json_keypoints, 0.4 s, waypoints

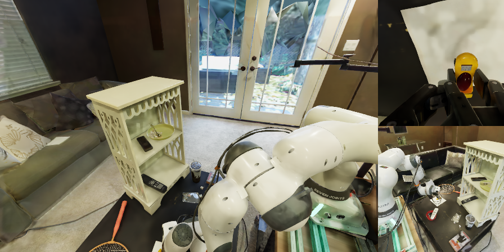R 530 338 59, 35 0 -94, 0 100 0, 27. Camera 255 544 967, 40 -76 -52, -89 -44 -4
{"arm": {"points": [488.0, 337.8, 171.6, 530.2, 314.5, 59.3, 530.3, 361.2, 59.3]}}

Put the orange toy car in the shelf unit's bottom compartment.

{"arm": {"points": [485.3, 330.0, 180.8, 528.6, 320.0, 68.9, 528.6, 340.3, 68.9]}}
